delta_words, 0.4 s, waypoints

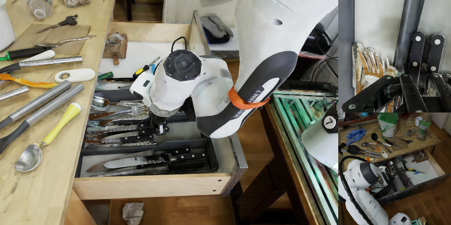R -19 566 451, -18 92 34, 25 37 -89, 22. Camera 630, 5 75 66, 100 -6 0

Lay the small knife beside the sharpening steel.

R right 3 down 1 near 1 tipnear 7 tipright 2 open 1
